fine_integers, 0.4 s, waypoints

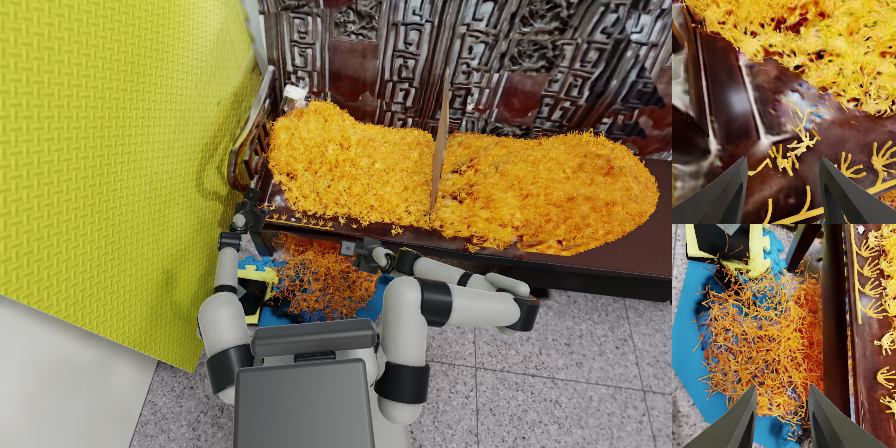R 371 -101 92, 35 55 -76, 94 -23 26, 32. L 603 194 41, 71 -42 -56, -53 -85 -4, 46. Camera -135 -32 1227, 48 -2 -88, -7 -100 -2
37111,-10061,9230,-20983,-18003,-9873,3239,60347,19387,4144,24866,-7443,13331,4568

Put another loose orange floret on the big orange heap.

37110,-10063,9227,-20997,-18001,-9872,3398,61415,18200,1635,24837,-7540,13314,4628
